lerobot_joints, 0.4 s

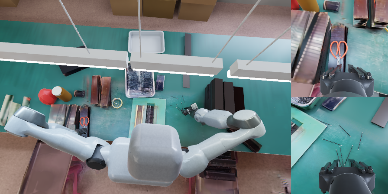R joints 59 35 -148 110 97 0 4, 404 -310 45, 35 24 -91, 57 -82 0, 33. L joints 88 37 28 -127 -118 -24 -7, 164 477 103, 34 8 -94, 23 -97 0, 21. Camera 32 -9 1386, 32 2 -95, 8 -100 1
{"right_j1.pos": 58.6, "right_j2.pos": 35.4, "right_j3.pos": -148.5, "right_j4.pos": 109.7, "right_j5.pos": 96.6, "right_j6.pos": -0.1, "right_j7.pos": 4.5, "right_grip.pos": 37, "left_j1.pos": 88.4, "left_j2.pos": 37.4, "left_j3.pos": 28.5, "left_j4.pos": -127.5, "left_j5.pos": -117.7, "left_j6.pos": -23.9, "left_j7.pos": -6.5, "left_grip.pos": 24}

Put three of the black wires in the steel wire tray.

{"right_j1.pos": 49.7, "right_j2.pos": 37.8, "right_j3.pos": -142.5, "right_j4.pos": 105.5, "right_j5.pos": 98.3, "right_j6.pos": 1.8, "right_j7.pos": 5.5, "right_grip.pos": 60, "left_j1.pos": 88.4, "left_j2.pos": 37.4, "left_j3.pos": 28.5, "left_j4.pos": -127.5, "left_j5.pos": -117.7, "left_j6.pos": -23.9, "left_j7.pos": -6.5, "left_grip.pos": 25}
